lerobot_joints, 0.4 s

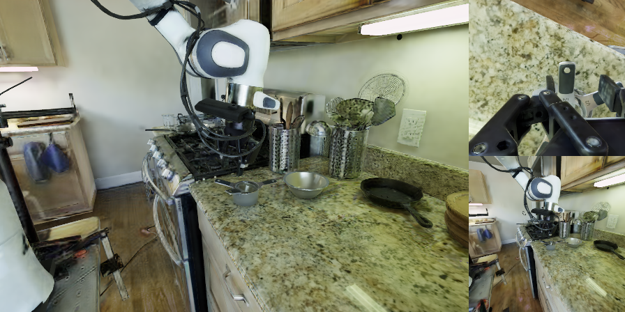R joints 7 6 -6 -129 6 126 -22, 488 28 135, -17 7 -98, -33 94 12, 50. Camera 219 -484 374, 45 83 -33, 87 -49 -4
{"j1.pos": 7.3, "j2.pos": 6.4, "j3.pos": -5.9, "j4.pos": -129.1, "j5.pos": 5.8, "j6.pos": 126.2, "j7.pos": -22.5, "grip.pos": 57}

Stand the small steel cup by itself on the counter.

{"j1.pos": 7.1, "j2.pos": 11.4, "j3.pos": -5.3, "j4.pos": -125.5, "j5.pos": 7.8, "j6.pos": 126.3, "j7.pos": -25.0, "grip.pos": 56}
